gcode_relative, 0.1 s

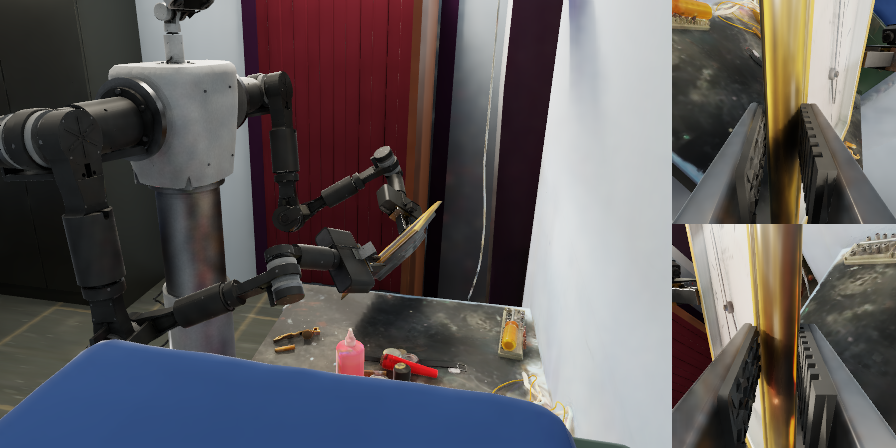R 506 -24 191, 44 83 -35, 61 -56 -56, 16. L 511 239 177, 35 -89 -31, -67 -46 58, 15. Camera 799 -1082 685, -32 88 -34, 94 35 0

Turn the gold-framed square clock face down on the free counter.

T1 G91 G1 X1.0 Y-1.0 Z0.7 A0.0 B-0.1 C-0.1 S2.2
T2 G91 G1 X1.2 Y-0.9 Z1.2 A-0.1 B-0.1 C0.0 S2.8
